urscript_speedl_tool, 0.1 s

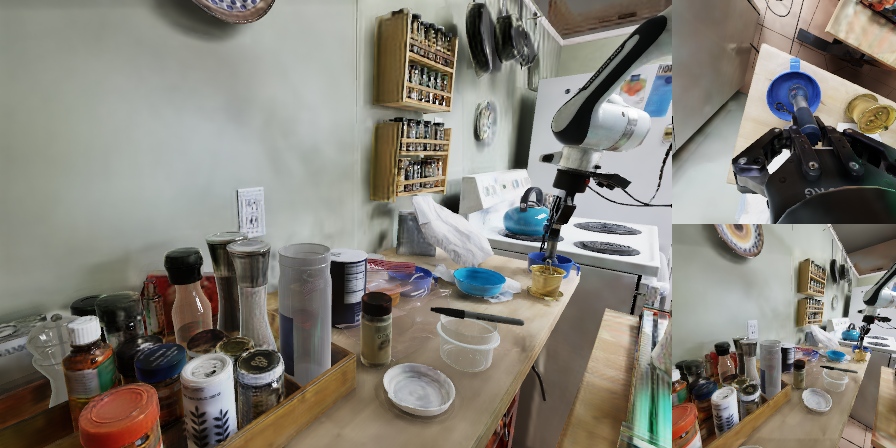R 588 204 872, -17 98 7, -37 0 -93, 27. Camera 330, 0 21 98, 100 0 0

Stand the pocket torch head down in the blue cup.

speedl(in_tool([0.000, 0.000, 0.000, 0.00, 0.00, 0.00]), a=5)
rq_move(238)
